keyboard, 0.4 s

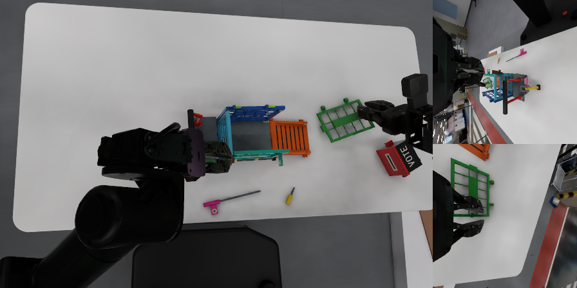R 597 814 262, -9 86 50, 93 -10 34, 23. L 136 614 72, 71 71 5, -7 0 100, 0. Camera 843, 17 97 16, 98 -18 0

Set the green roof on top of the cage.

R> d1 f1 s1 x23
